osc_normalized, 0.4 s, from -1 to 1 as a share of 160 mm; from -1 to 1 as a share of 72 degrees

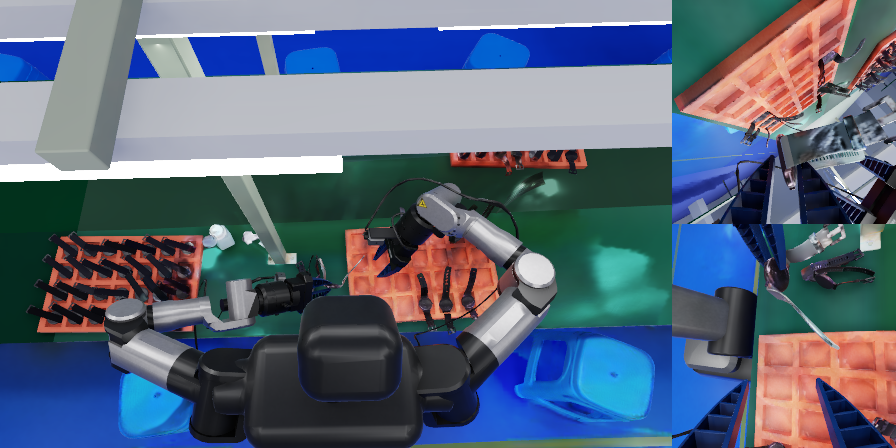R 304 -137 238, -34 47 -81, 94 8 -34, 56. L 259 16 181, 26 -80 -55, 83 -11 55, 18. Camera 28 -13 1344, 35 0 -94, -2 -100 -1

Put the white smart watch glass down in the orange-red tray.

[0.050, 0.247, 0.043, 0.026, 0.166, -0.146, -0.10, 0.097, -0.210, 0.046, 0.011, -0.351, -0.291, 1.00]
